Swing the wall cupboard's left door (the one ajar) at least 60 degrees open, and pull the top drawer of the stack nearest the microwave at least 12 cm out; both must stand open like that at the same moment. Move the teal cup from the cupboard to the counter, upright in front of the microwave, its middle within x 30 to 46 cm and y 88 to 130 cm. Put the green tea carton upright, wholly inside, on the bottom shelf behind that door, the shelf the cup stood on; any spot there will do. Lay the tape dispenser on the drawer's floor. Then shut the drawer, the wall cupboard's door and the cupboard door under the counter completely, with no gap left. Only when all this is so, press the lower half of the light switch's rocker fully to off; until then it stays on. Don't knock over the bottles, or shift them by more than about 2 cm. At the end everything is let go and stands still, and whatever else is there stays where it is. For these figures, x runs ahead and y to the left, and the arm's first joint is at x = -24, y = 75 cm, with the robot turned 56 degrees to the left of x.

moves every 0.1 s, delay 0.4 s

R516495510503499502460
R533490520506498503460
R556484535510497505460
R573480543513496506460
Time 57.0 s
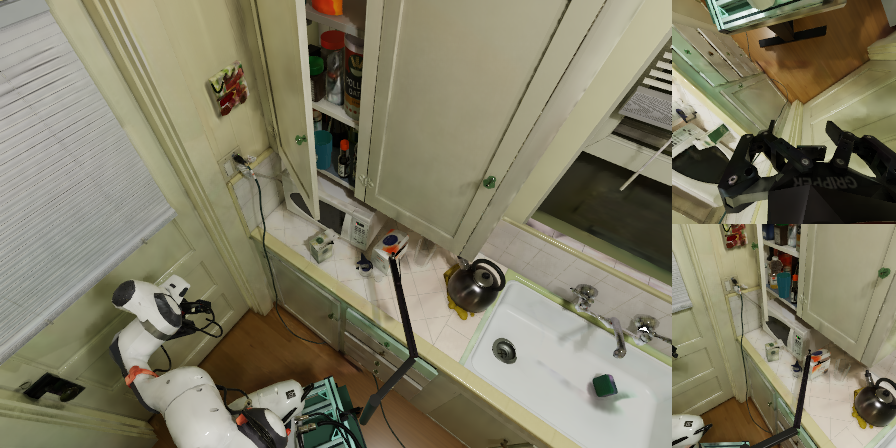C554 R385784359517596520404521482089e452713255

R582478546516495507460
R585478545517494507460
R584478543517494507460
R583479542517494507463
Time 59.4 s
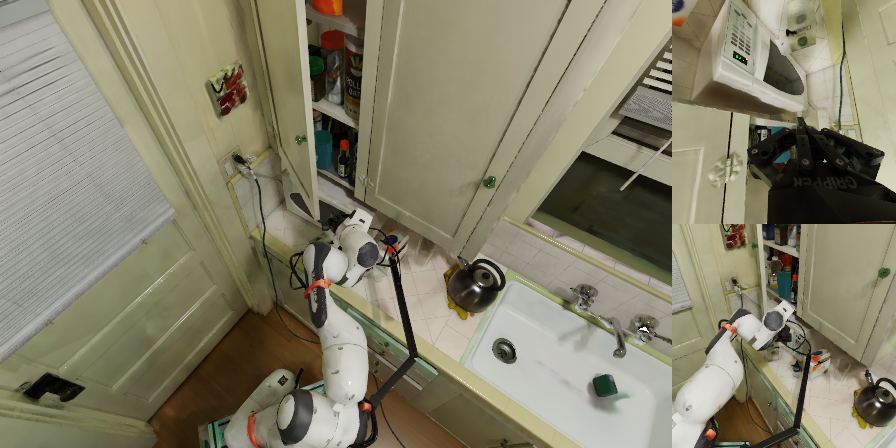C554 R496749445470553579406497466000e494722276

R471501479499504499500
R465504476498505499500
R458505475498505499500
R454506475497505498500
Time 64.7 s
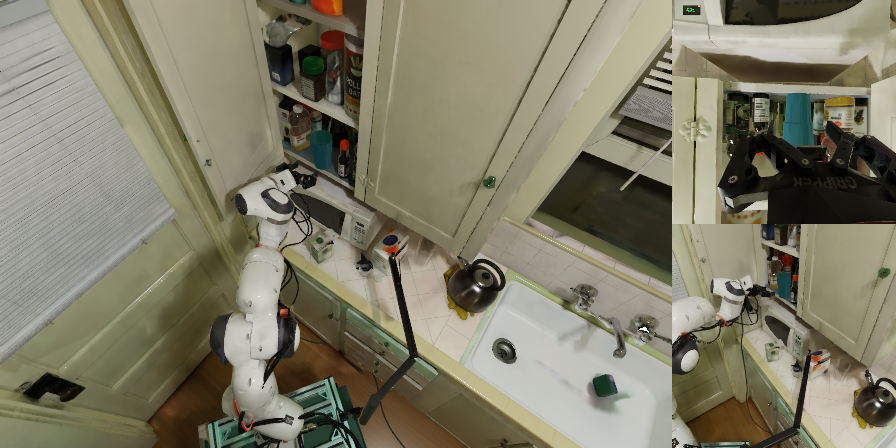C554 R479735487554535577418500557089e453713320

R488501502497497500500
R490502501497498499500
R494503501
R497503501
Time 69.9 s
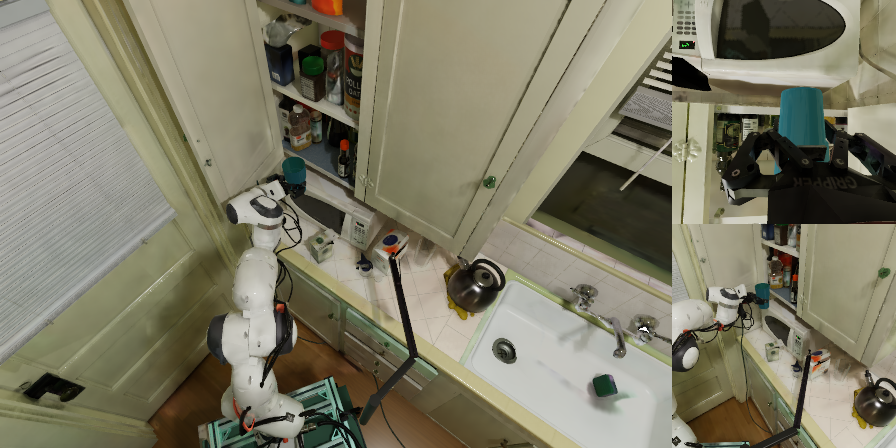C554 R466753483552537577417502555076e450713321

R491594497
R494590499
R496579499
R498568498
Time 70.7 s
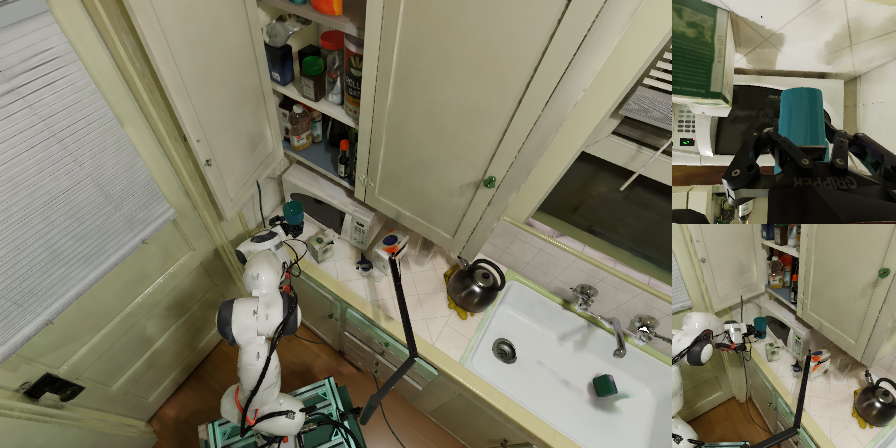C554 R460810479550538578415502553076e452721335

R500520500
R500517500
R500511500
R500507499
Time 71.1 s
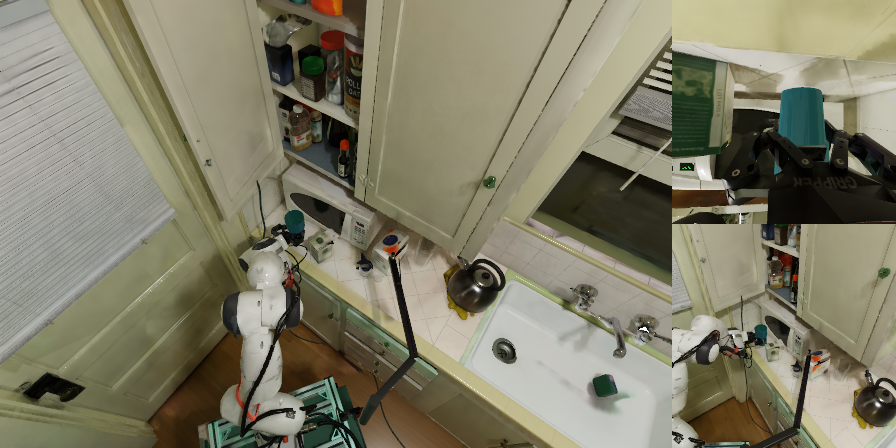C554 R460825478550539577416502554076e452727341

R500503499
hold
hold
hold
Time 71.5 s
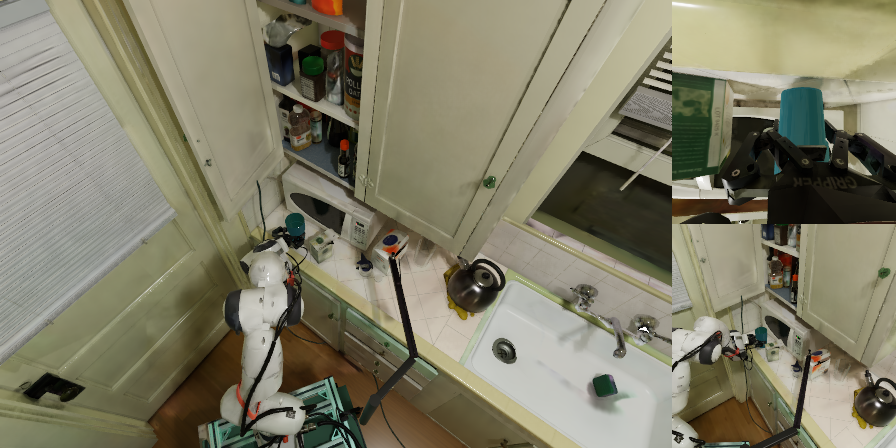C554 R460829479550538578416502554076e452728343

R500502498
R499502497
R499502497
R500501497
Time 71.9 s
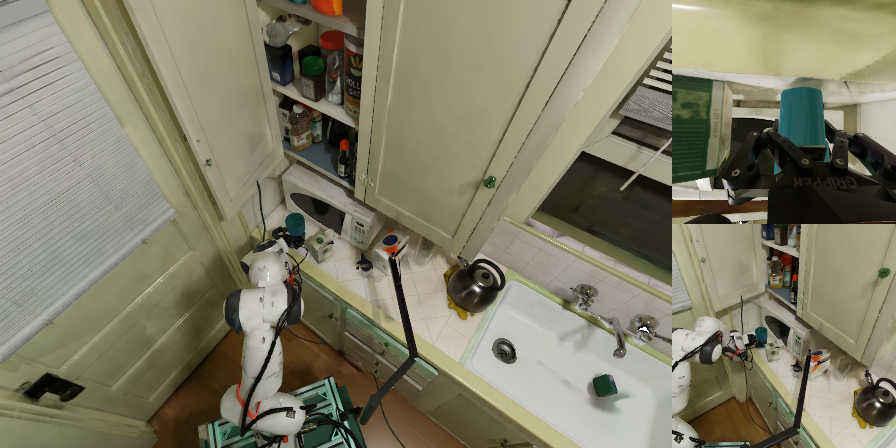C554 R460829479550538578416501554076e452729344

R500501497
R500501497
R500501497499500500514
R500501497499500500513
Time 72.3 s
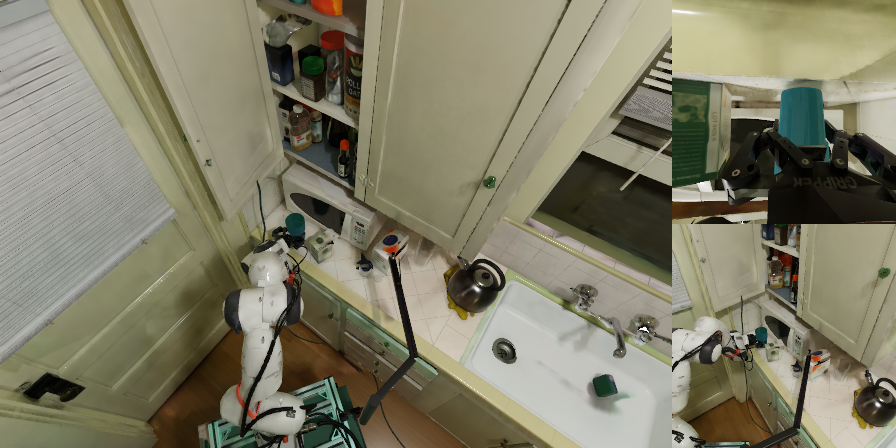C554 R459829479549537579415500553076e452729344

R500501497499500500513
R500500497499500500507
R500498499
R500497500
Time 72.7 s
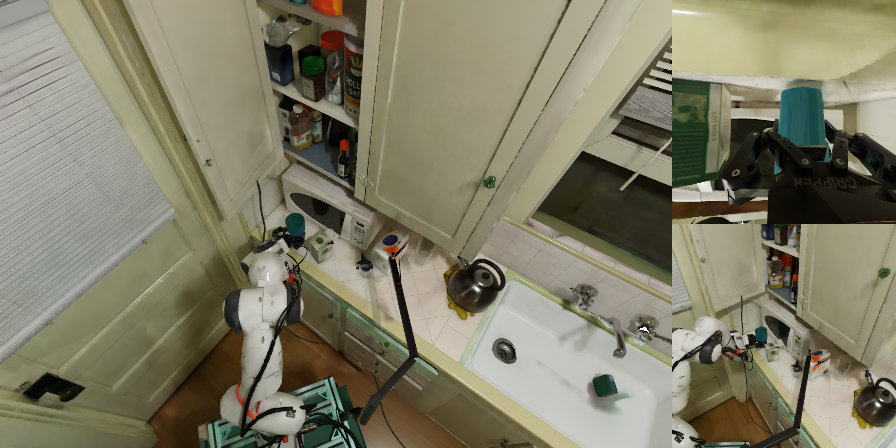C554 R459829479549537579415500553079e452729344

R501496500
R500497500
R500497500
hold
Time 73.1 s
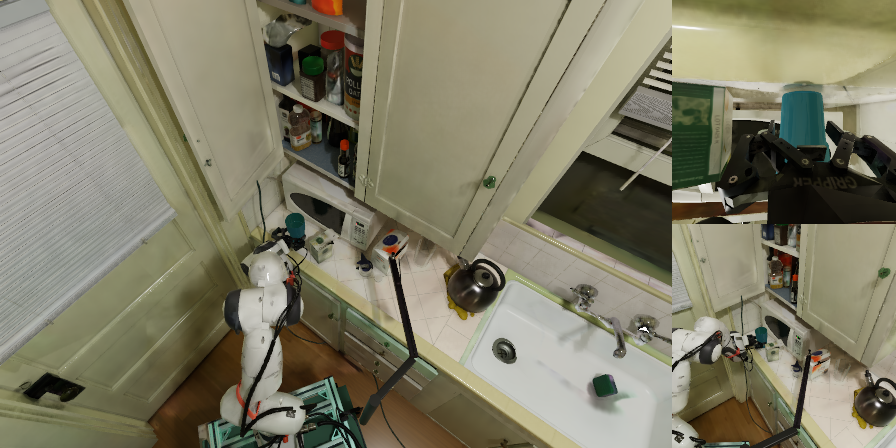C554 R459830478549538578415500553089e452729344

hold
R490499483
R480498466
R472494442499503500500
R470488424500506500500
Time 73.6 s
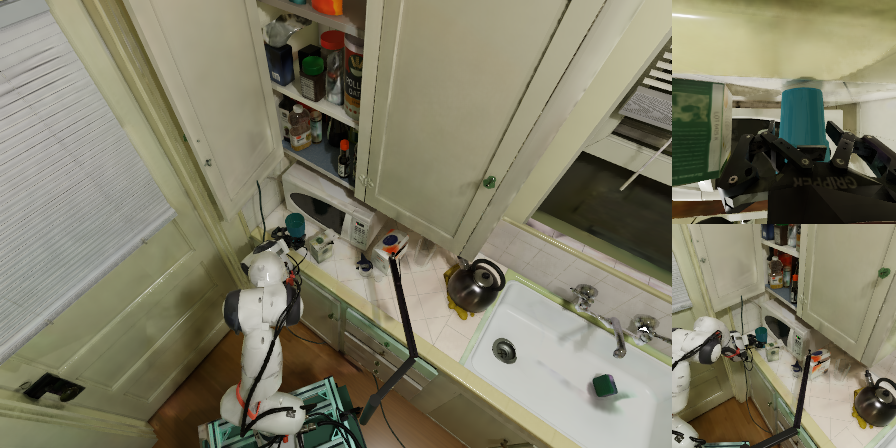C554 R459829479549537579415500553089e452728343

R500481419500517501500
R531476419499526501500
R554475429499530501500
R561476439498529501500
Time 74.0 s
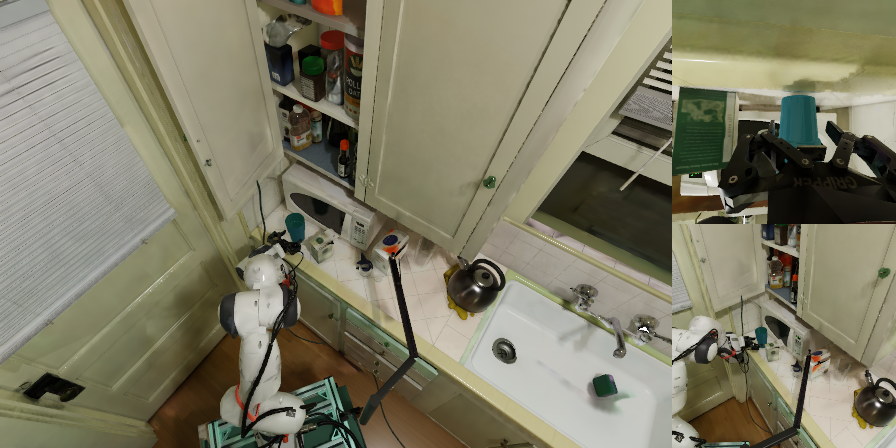C554 R454830470549540577416500554089e450725339

R544483460498519500500
R526490478498511499500
R511495491499504498500
R504498497
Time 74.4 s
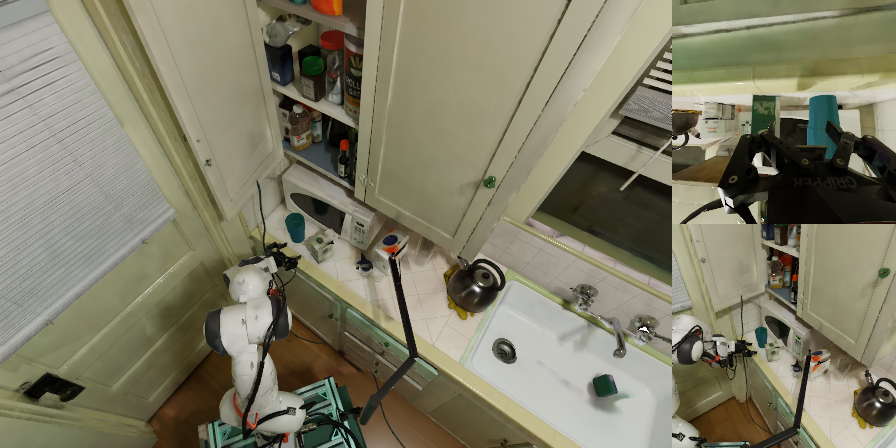C554 R460826448565543562432499573089e446716327

R502499499
R502498500
R501498501
hold
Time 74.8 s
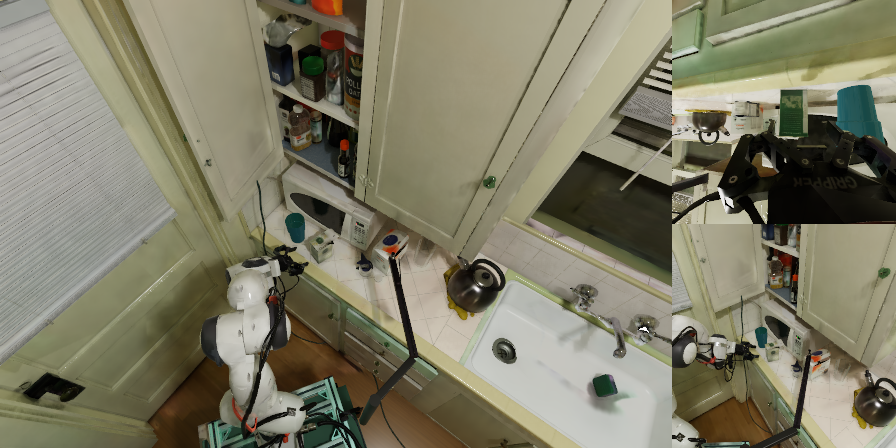C554 R468823440572545553441498581089e446714321

hold
hold
hold
hold
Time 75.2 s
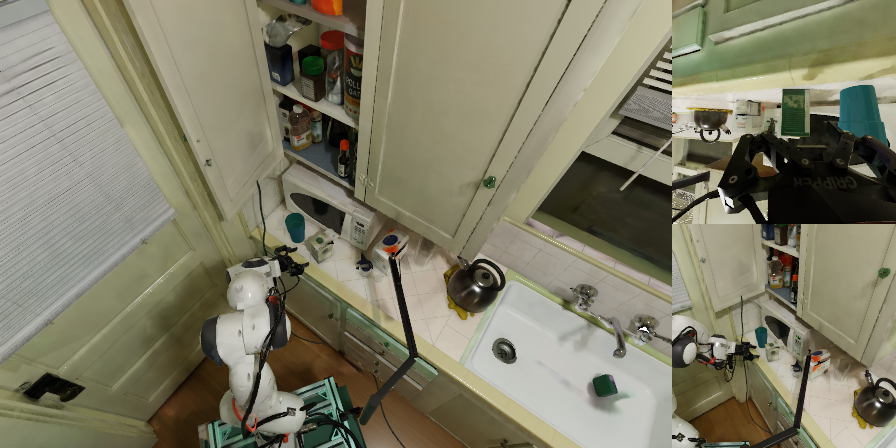C554 R469822440573544553442500581089e446714321

hold
hold
hold
hold
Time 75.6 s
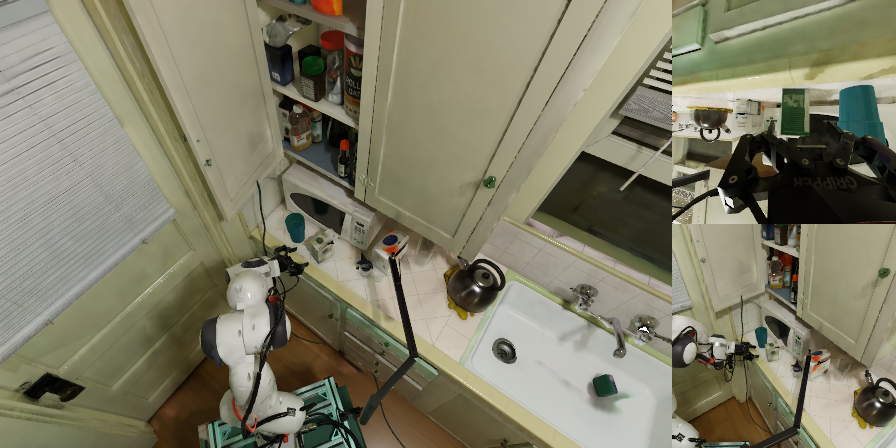C554 R469822440573543553442500581089e446714321

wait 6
R500502500
hold
hold
hold
hold
hold
R508501506
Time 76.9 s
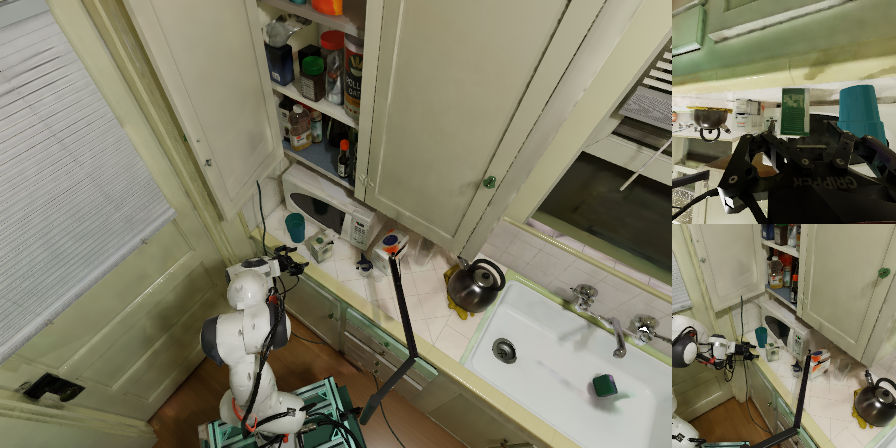C554 R469822440573544552442500581089e446714322

R517503512
R524504517
R528506521
R529508524
R528509525
R527508526
R526508526
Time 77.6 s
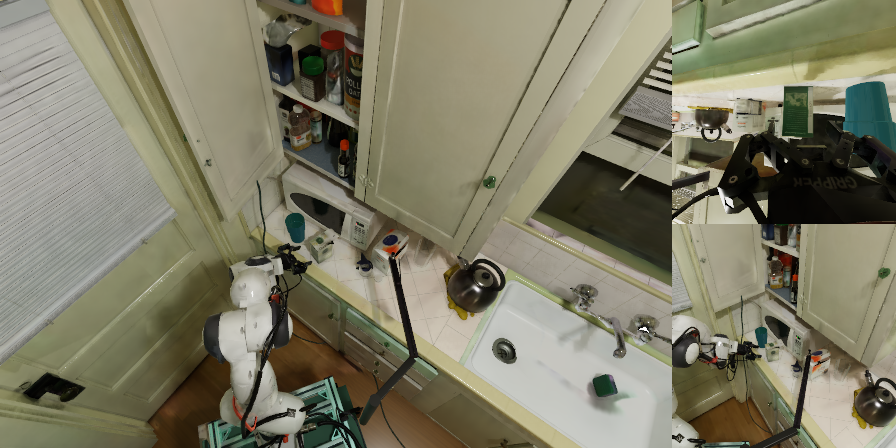C554 R474822442574543551443500582089e448715324

R517506520
R509505514
R501503508500497501500
R498501506500497501500
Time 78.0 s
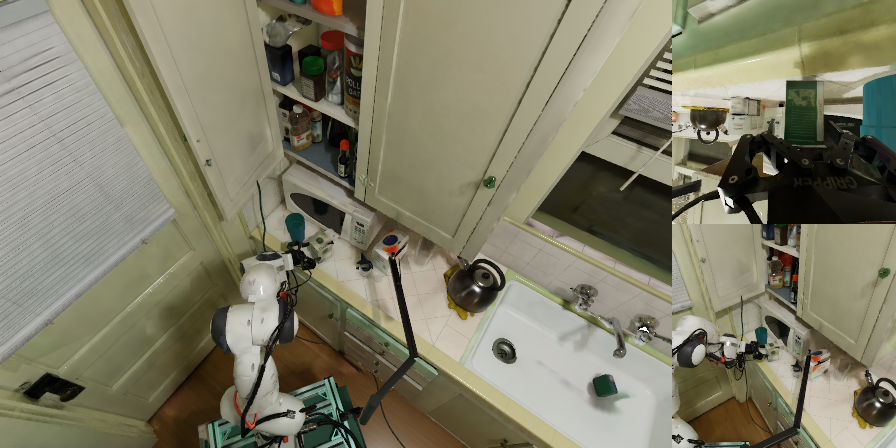C554 R483824448575543550444500583089e451717328

R497500504500497501460
R498500504500497501460
R499500502500497500460
R500500501500498500460
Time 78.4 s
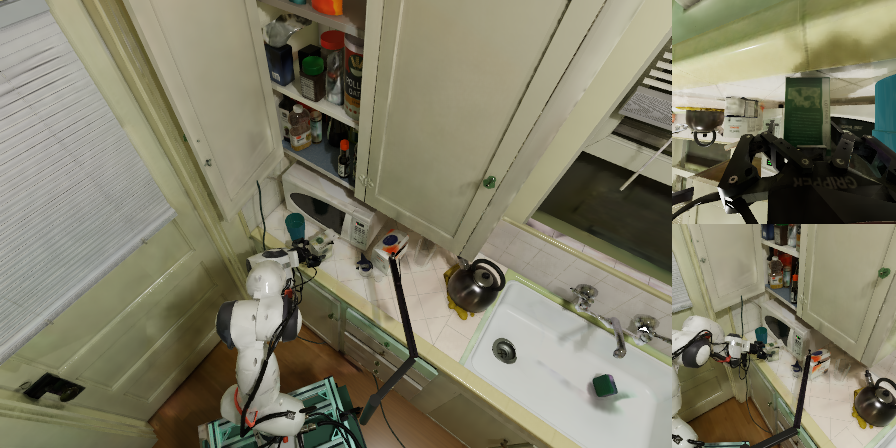C554 R487825451575544550444500583089e452719331

R500500500500499500460
R499500499500500500460
R499500499500500500460
R499500499500500500460
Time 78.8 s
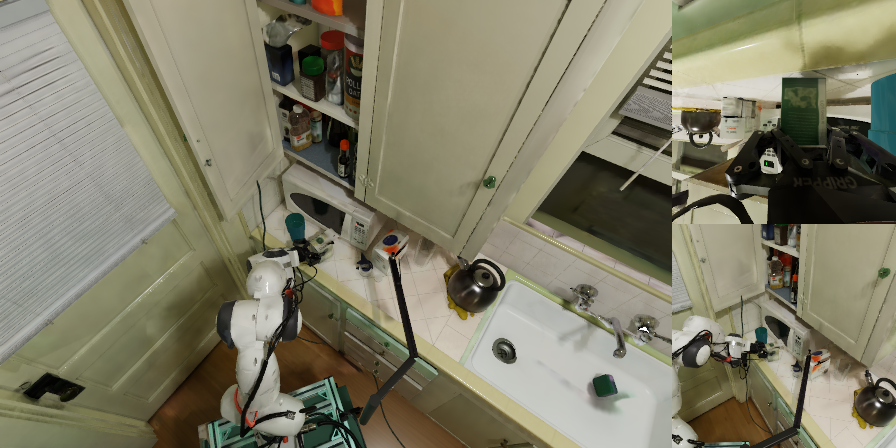C554 R486825452573544552442500582064e452719331

hold
hold
hold
hold
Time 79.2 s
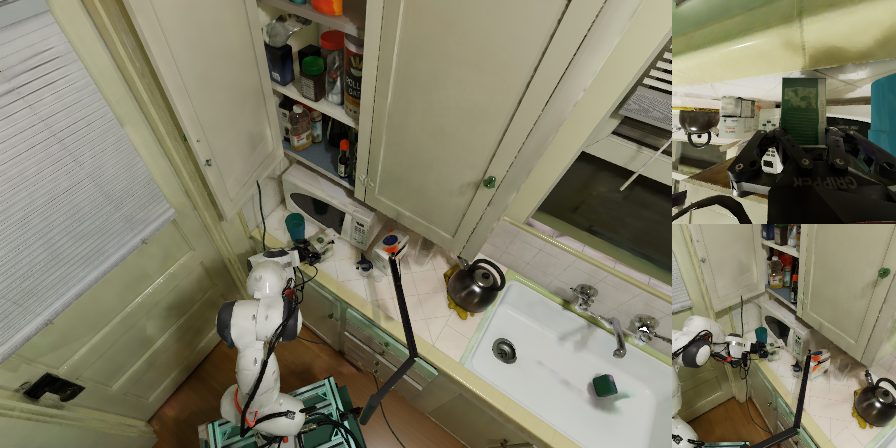C554 R486825452573544552442500581061e452719331

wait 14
R498482497
R497464496500499500490
R493437500500494500490
R491416503500489499490
R490402506500486498490
R491398506500484498490
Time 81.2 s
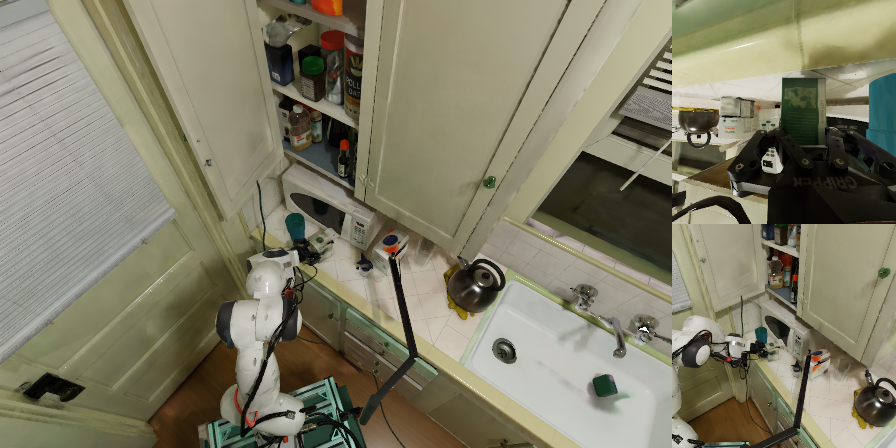C554 R486825452572544553441500581061e452718329

R491400506499485498490
R490403508499486498490
R489404512499488498490
R488404516500489498490
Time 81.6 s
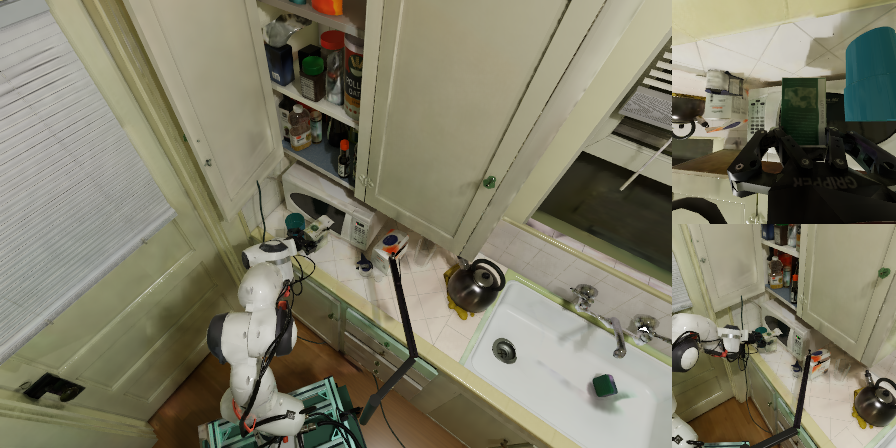C554 R480803456565545561432498573061e450712318

R487405519500491498490
R487406520499492497490
R487408523499493497490
R486409526499494498490
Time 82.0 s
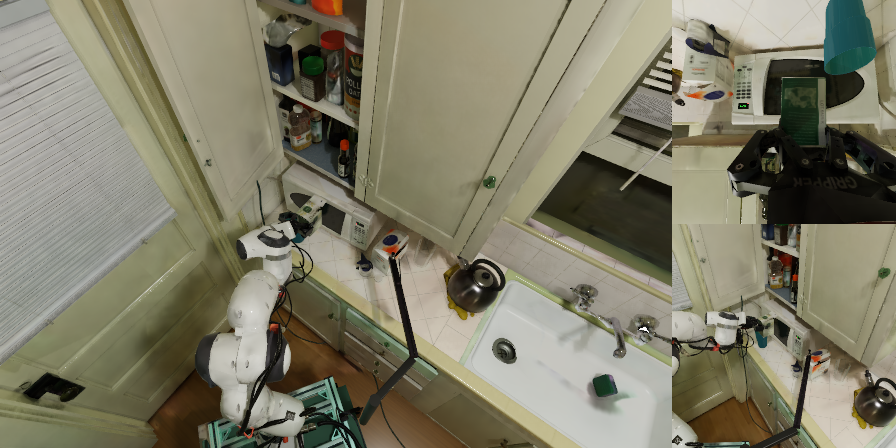C554 R475774458555545570422498562061e448708305

R499422541499496498490
R512435554498498498490
R529463570497499498490
R541487582497500498490
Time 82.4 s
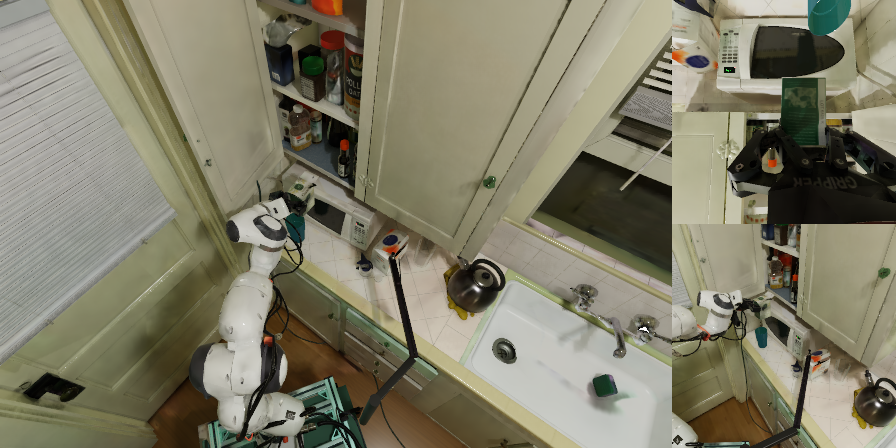C554 R469745463549544576416498555061e447707300

R548504590497501499490
R551511592497502499490
R551510591
R551508589
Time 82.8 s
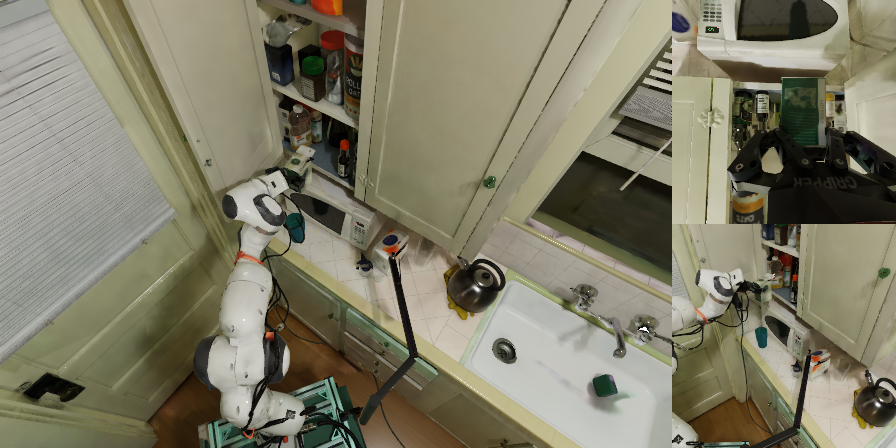C554 R470725473545542578414498551061e448709307

R543513573
R536520559
R526522539
R519520523
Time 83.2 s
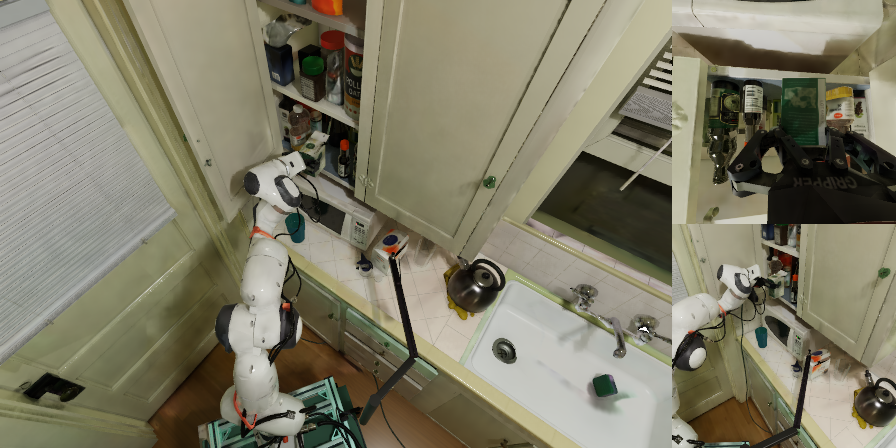C554 R482727495545544578414499551061e454718329

R514512512
R511505506
R510501503
R510502502
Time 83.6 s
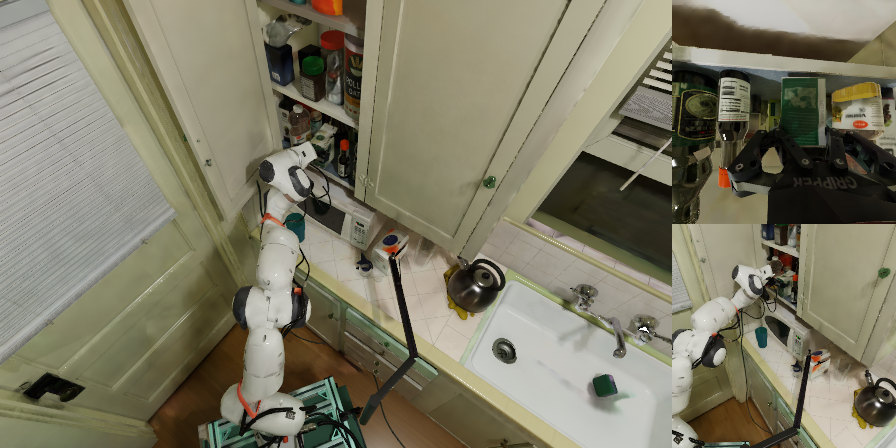C554 R490733510546543578414499551061e457731345

R510504502
R509506502
R507505502
R504503502
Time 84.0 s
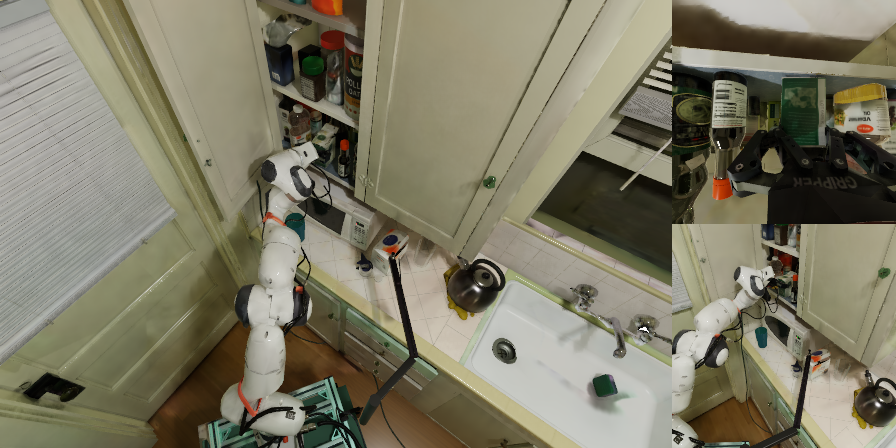C554 R490733512546543578414499551061e458733348

hold
hold
hold
hold
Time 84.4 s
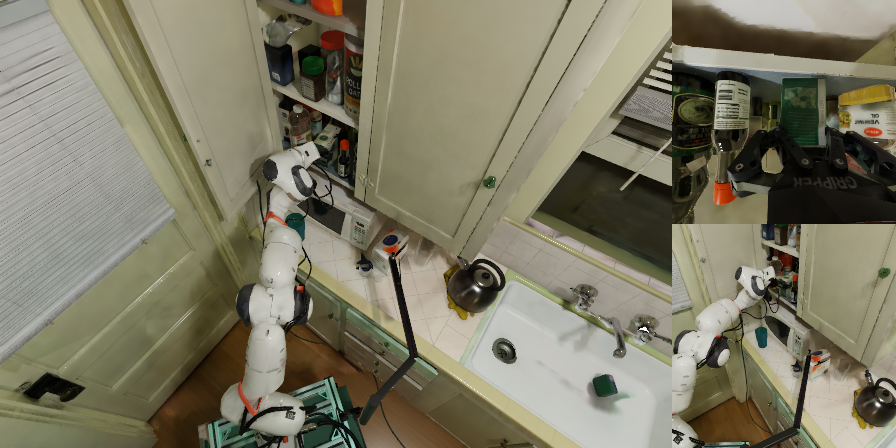C554 R493735513547544577415500552061e458735349

hold
hold
hold
hold
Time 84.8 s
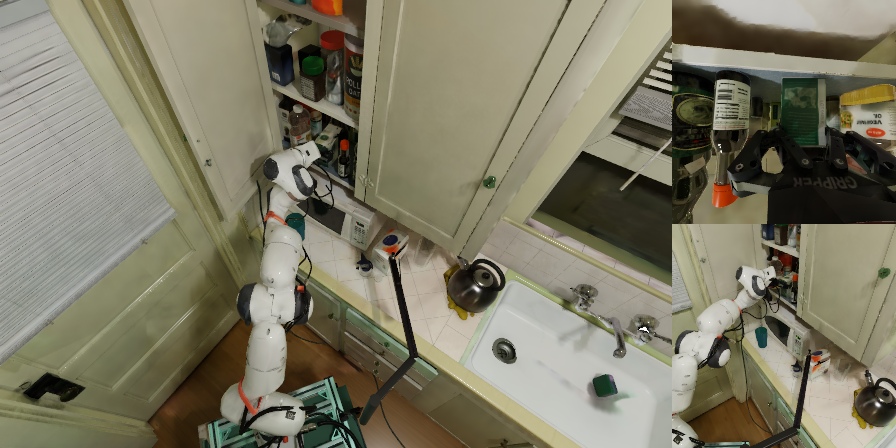C554 R493735513547544576415500552061e458735349

R500500499500500500528
R500500499500500500528
R500500499500500500528
R500500499500499500521
R500501499500499500512
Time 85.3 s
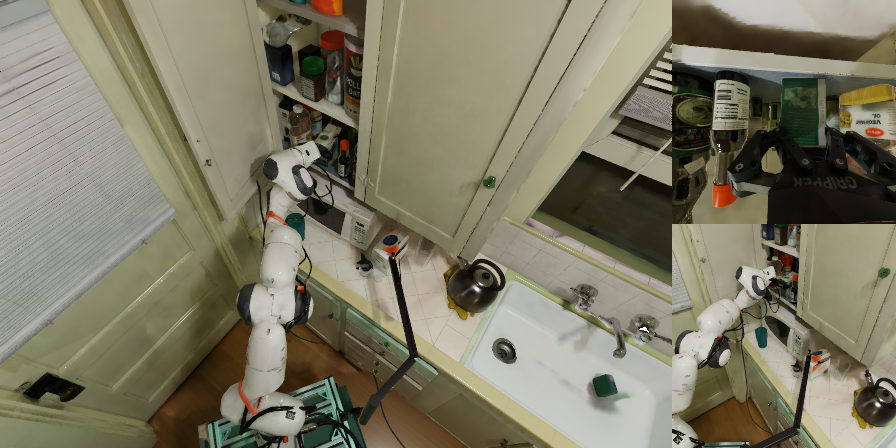C554 R493735513547544576415500552061e458735349

hold
hold
hold
R498500499
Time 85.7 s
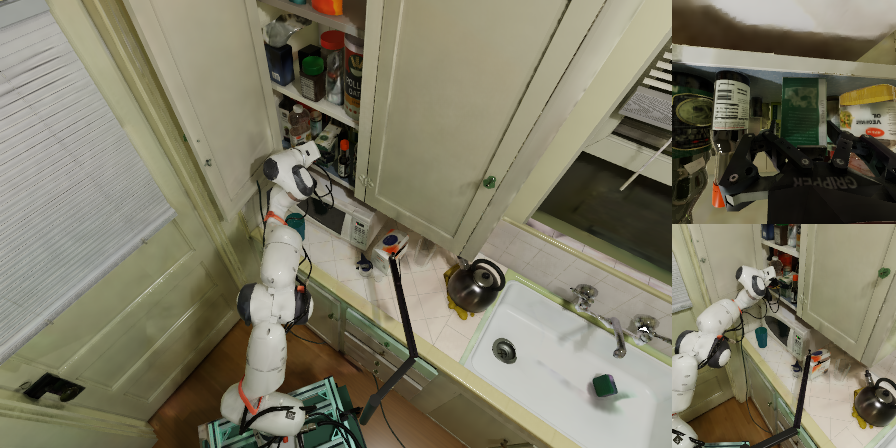C554 R493735513547544576415500552087e458735349

hold
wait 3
R490499482
R480498465
R467498442
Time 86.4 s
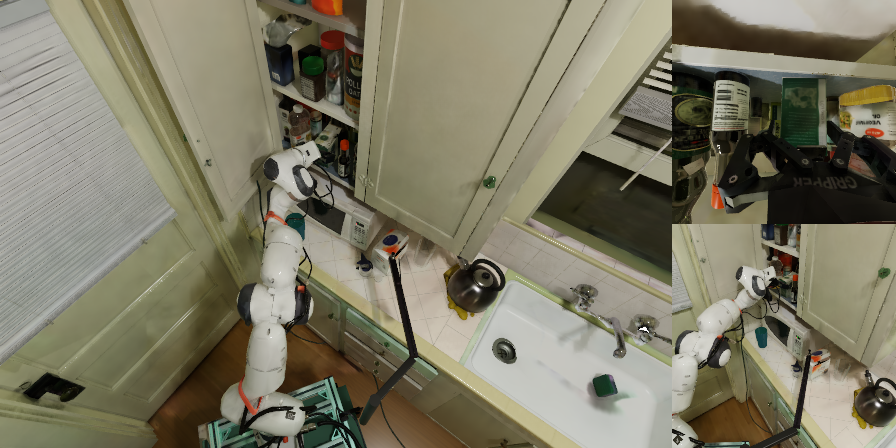C554 R493735513547544577414500552089e459735349

R460497422
R460503406499505500500
R462520396496506501500
R480553393493508503500
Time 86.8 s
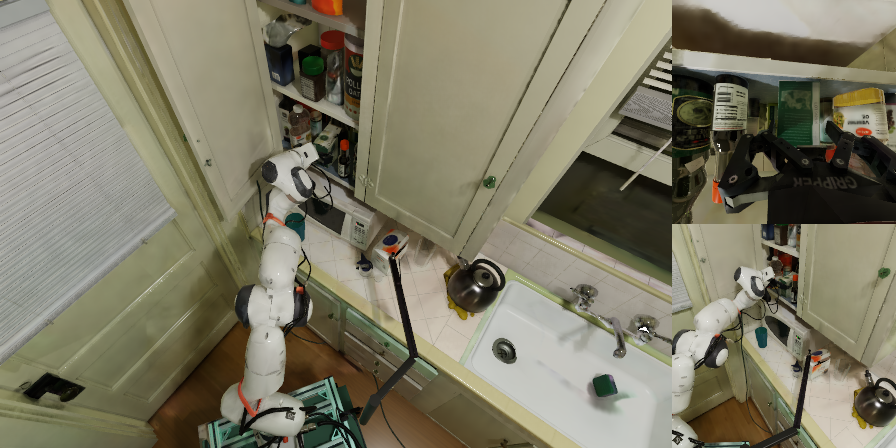C554 R489735510544544578413500550089e457730344

R497581394490511505500
R520598402488514506500
R533595411489516506500
R541576420493517506500
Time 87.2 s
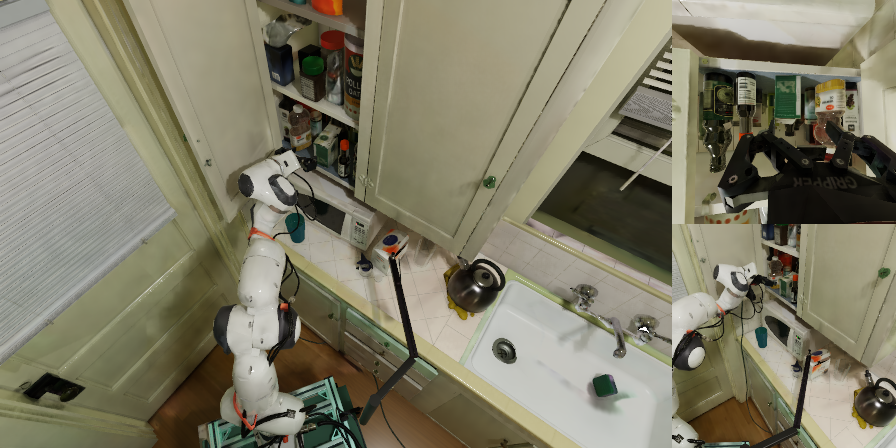C554 R475723490545539580413498550089e452715323

R544560427495518505500
R544552431496518505500
R543550434497518504500
R542549436496517503500
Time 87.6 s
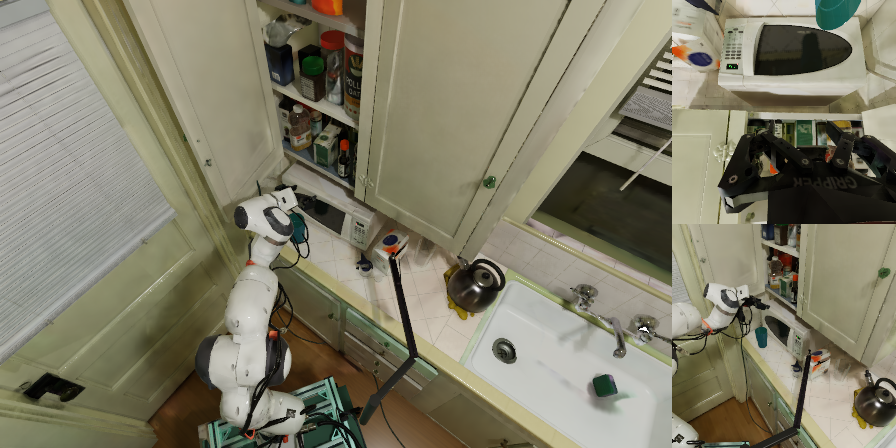C554 R477750463550552570419499558089e449708302

R542549437495515502500
R541548439494513501500
R541547440492511500500
R539546441491509498472
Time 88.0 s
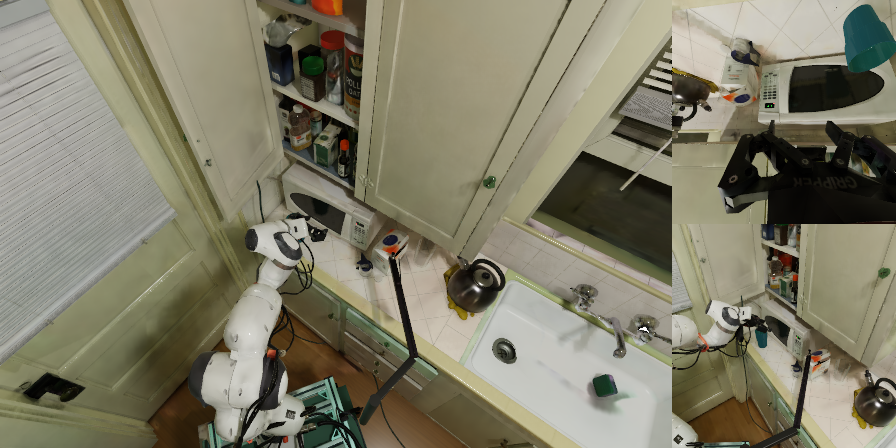C554 R489772442556561557429500570089e448706292

R538546442489507497472
R537547443487504496474
R538547444485501495484
R538547445482498494494
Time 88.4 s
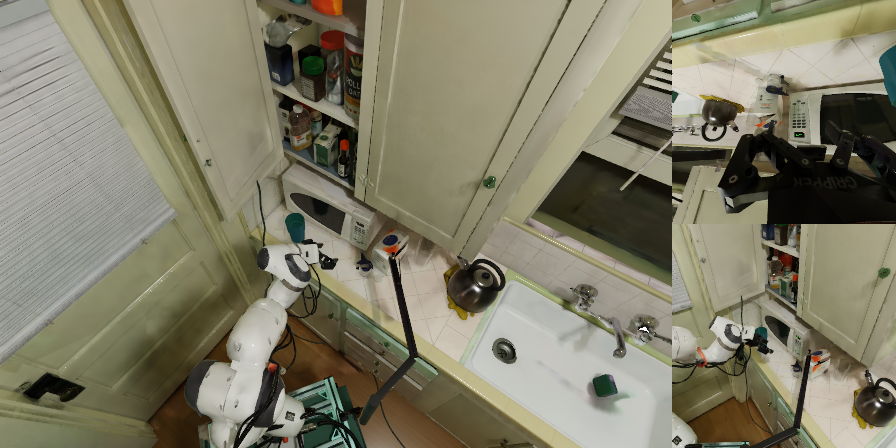C554 R499792421559568544437506577088e447706286

R538546447481496493500
R537547448479494493500
R538550450478492492500
R541553452477492492500
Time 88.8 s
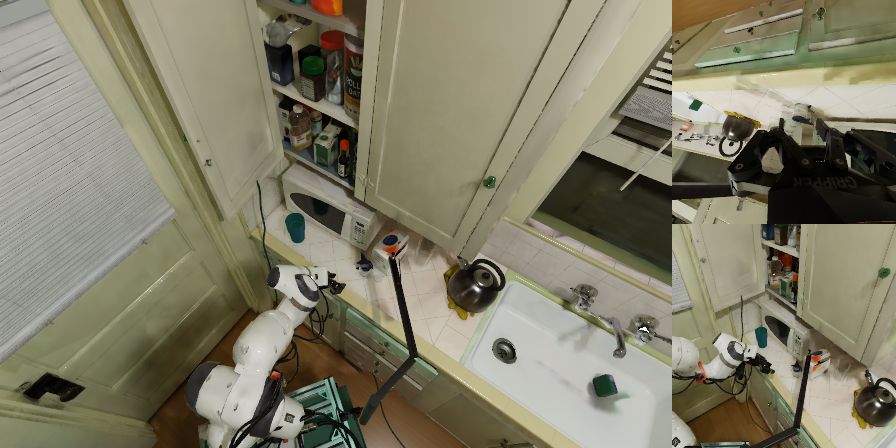C554 R508812401561574529439519577061e447706283

R544555453477492493500
R551557460481493493500
R558560465484495494500
R567563475491497495500
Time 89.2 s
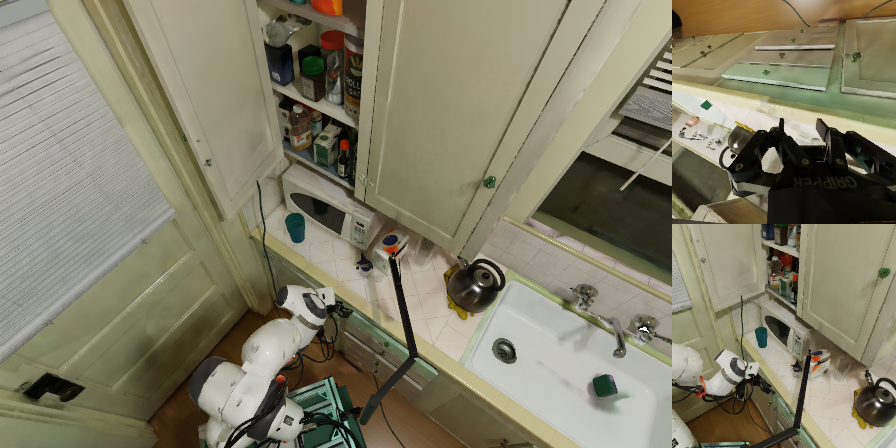C554 R515830380563576516436539566061e449706285

R573567484495499496500
R576565494499500497500
R576563499
R561546509
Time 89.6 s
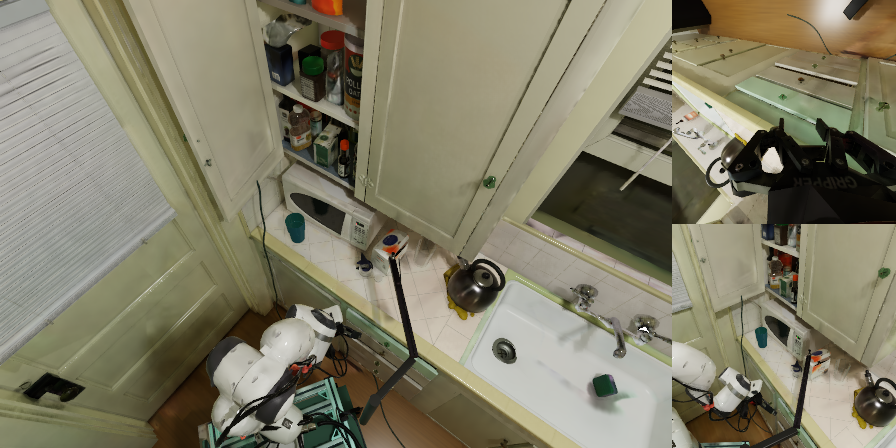C554 R524848361565575505433554551061e456707296

R546529515502500498500
R534513521502500497500
R529503522503499496500
R527497521504499496500
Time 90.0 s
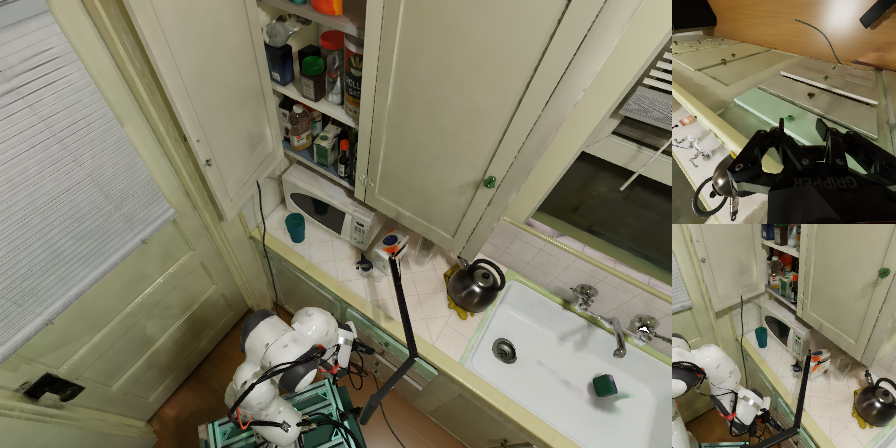C554 R538865351566575502434557549061e468713312

R526496520504499496500
R524497518503499496500
R519498513502500497500
R513499509
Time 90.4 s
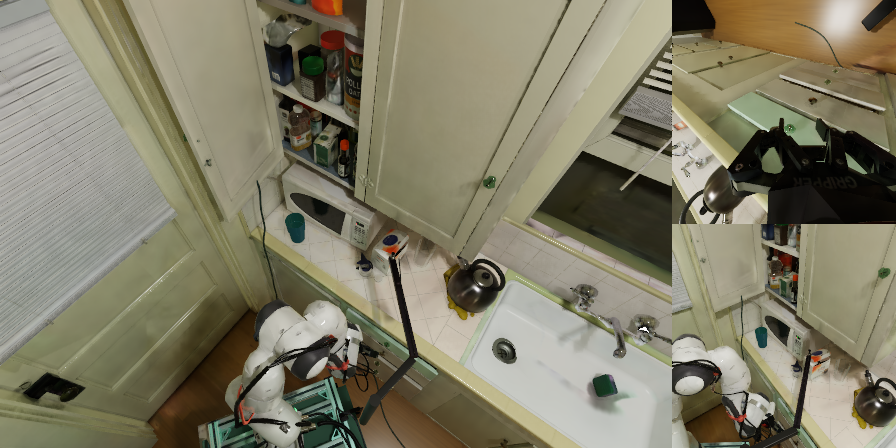C554 R541872351565576501433556548061e474717319

R507499505
R502499502
R499498501
R498498500
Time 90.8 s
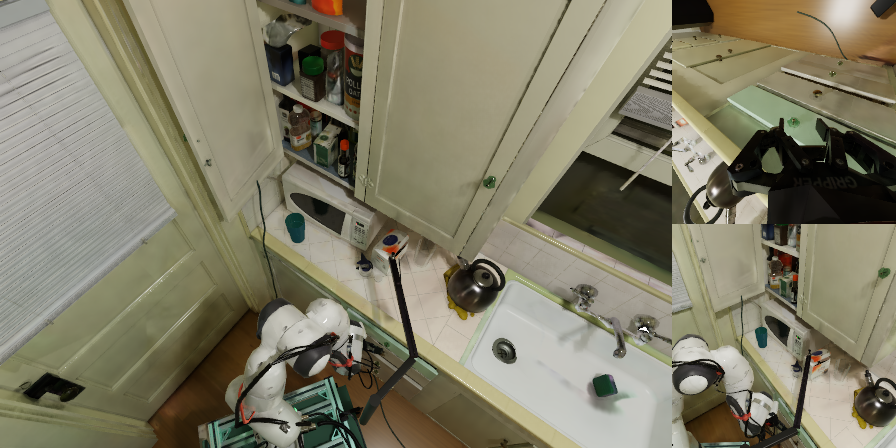C554 R547871355567574503434557550061e475719321

R498498500
R498498499
R498498499
R499498499
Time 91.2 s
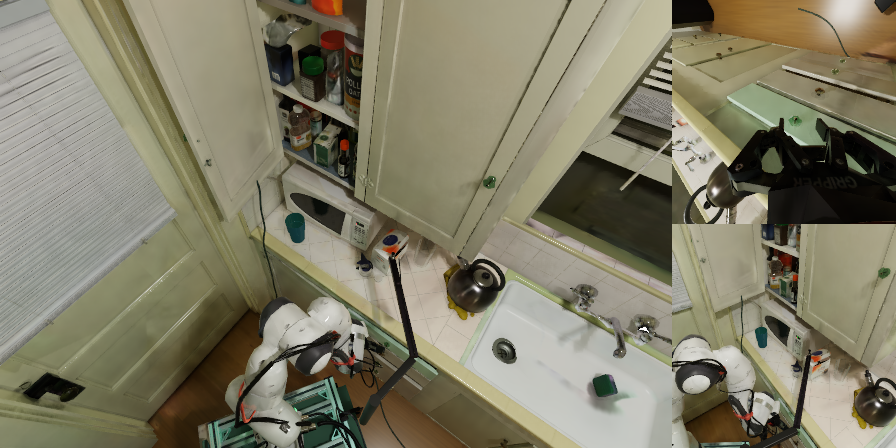C554 R548871356567574503435557550061e476720322

R499498498
R499498498
R499498499
R498498499
R498498499
R498498499
R499498499
R499497500
R500498500
hold
